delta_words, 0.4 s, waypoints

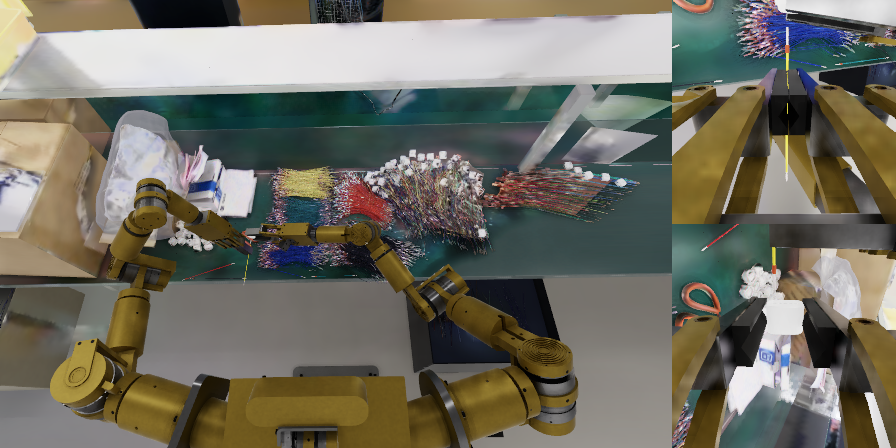R -293 1036 494, -91 37 18, -38 -93 1, 28. L -309 1036 440, 37 93 -2, 93 -37 -3, 0. Camera 1226, -2 89 46, 100 2 0

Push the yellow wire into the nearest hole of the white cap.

R right 0 close 28 L right 4 up 1 away 1 tipaway 0 close 1
